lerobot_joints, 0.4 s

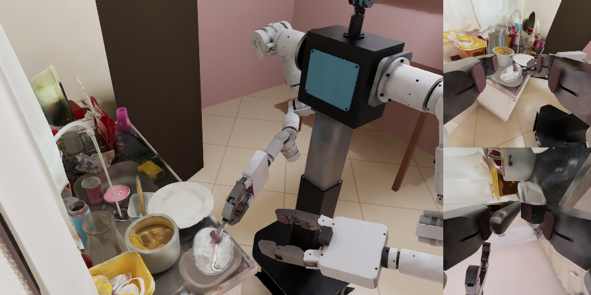R joints 82 -115 50 76 -82 -22 -28, 580 66 104, 89 38 -25, -25 -5 -97, 17. L joints -101 -67 75 -108 -91 86 44, 569 271 238, 39 -88 -28, -89 -44 13, 101. Torso joints 333. Base. Camera 1034 710 945, -46 -68 -56, -83 56 0
{"right_j1.pos": 82.3, "right_j2.pos": -114.8, "right_j3.pos": 49.7, "right_j4.pos": 76.2, "right_j5.pos": -82.1, "right_j6.pos": -21.6, "right_j7.pos": -27.8, "right_grip.pos": 17, "left_j1.pos": -101.3, "left_j2.pos": -66.9, "left_j3.pos": 74.5, "left_j4.pos": -107.9, "left_j5.pos": -90.6, "left_j6.pos": 86.3, "left_j7.pos": 43.6, "left_grip.pos": 99, "t1.pos": 332.9, "forward.pos": 0.0, "left.pos": 0.0, "turn_left.pos": 0.0}

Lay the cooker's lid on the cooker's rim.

{"right_j1.pos": 84.7, "right_j2.pos": -113.5, "right_j3.pos": 41.2, "right_j4.pos": 75.1, "right_j5.pos": -96.0, "right_j6.pos": -33.2, "right_j7.pos": -5.6, "right_grip.pos": 17, "left_j1.pos": -101.3, "left_j2.pos": -66.9, "left_j3.pos": 74.5, "left_j4.pos": -107.9, "left_j5.pos": -90.6, "left_j6.pos": 86.3, "left_j7.pos": 43.6, "left_grip.pos": 99, "t1.pos": 332.9, "forward.pos": 0.0, "left.pos": 0.0, "turn_left.pos": 0.0}
